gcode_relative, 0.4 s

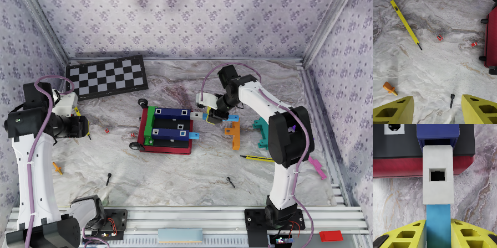R 367 -91 93, 5 48 -88, 99 -10 0, 19. L 227 340 257, 46 1 -89, 2 -100 0, 41. Camera -170 -2 953, 50 0 -86, 0 -100 0

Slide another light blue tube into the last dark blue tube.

T1 G91 G1 X-0.1 Y1.1 Z-0.6 A0.0 B0.0 C0.0 S5.1
T2 G91 G1 X0.0 Y0.0 Z0.0 A0.0 B0.0 C0.0 S41.7
